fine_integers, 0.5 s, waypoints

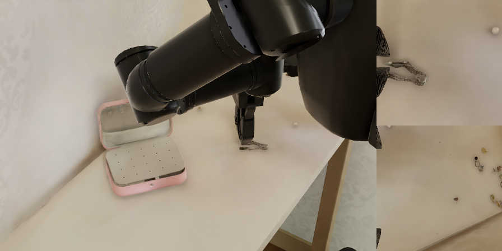R 263 -229 92, 53 9 -84, 15 -99 -1, 92. L 282 35 18, 0 0 -100, -92 39 0, 12. Camera -561 733 964, 64 -42 -64, -55 -84 0
26252,-22864,9181,-29543,-2117,-8659,9240,28183,3541,1788,17401,-26149,66,1201

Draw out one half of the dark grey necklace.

26252,-22864,9181,-29543,-2117,-8659,9240,28124,3487,1413,17406,-26135,61,888
